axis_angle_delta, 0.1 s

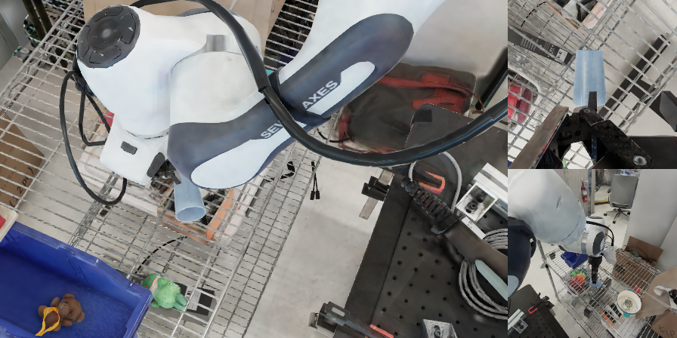R 615 47 107, -10 -15 -98, -74 -65 18, 65. Camera 371 351 848, 20 -41 -89, -90 -45 0

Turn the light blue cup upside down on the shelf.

position: 3.8 -0.9 -1.6; rotation: 0.88 0.46 -0.13 22.9; gripper: 6.6
